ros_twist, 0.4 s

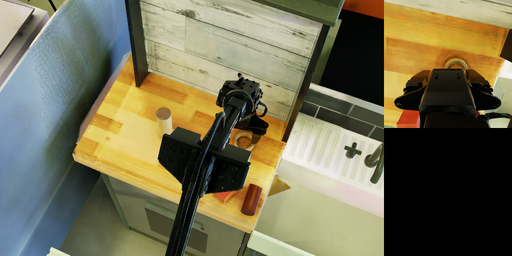R 401 22 38, 0 0 -100, 21 -98 0, 51. Camera -35 -73 912, 41 19 -89, 42 -91 0

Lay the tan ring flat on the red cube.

twist: {linear: {x: 0.002, y: -0.026, z: 0.000}, angular: {x: 0.01, y: 0.01, z: 0.01}}
gripper: {position: 0.052}
